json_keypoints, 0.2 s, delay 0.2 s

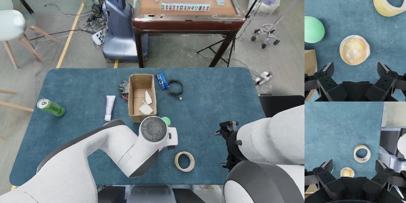R 324 -246 307, -2 2 -100, -100 -2 2, 85. L 357 -25 97, -1 -1 -100, -100 -8 1, 85. Camera 293 -19 765, 39 1 -92, 3 -100 0
{"right": {"points": [326.3, -248.4, 426.7, 376.5, -245.3, 305.7, 271.6, -247.6, 307.6]}, "left": {"points": [357.9, -23.6, 217.3, 304.6, -29.0, 97.8, 409.3, -20.4, 96.9]}}

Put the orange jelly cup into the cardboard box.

{"left": {"points": [360.3, -34.3, 210.9, 307.8, -39.3, 91.1, 412.4, -30.5, 90.8]}}
